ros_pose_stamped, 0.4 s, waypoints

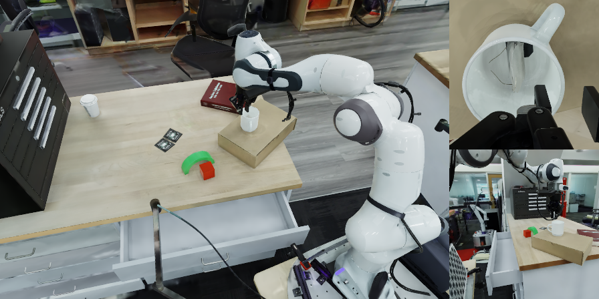R 681 136 202, 0 0 -100, -17 99 0, 28. Camera -189 577 1057, 61 -25 -75, -38 -93 0
pose: {position: {x: 0.6809, y: 0.1364, z: 0.2019}, orientation: {x: -0.087, y: 0.996, z: -0.001, w: 0.000}}
gripper: {position: 0.0284}

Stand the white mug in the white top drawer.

pose: {position: {x: 0.6807, y: 0.1365, z: 0.1637}, orientation: {x: -0.089, y: 0.996, z: 0.000, w: 0.000}}
gripper: {position: 0.0282}
